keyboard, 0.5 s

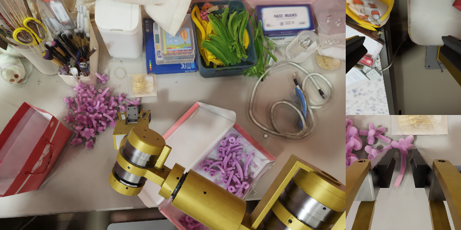R -71 756 241, -5 80 60, 100 0 9, 21. L -530 623 -25, 0 100 -3, 100 0 3, 91. Camera 774, 6 96 28, 100 -6 0

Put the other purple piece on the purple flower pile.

R> d1 r1 s1 x18
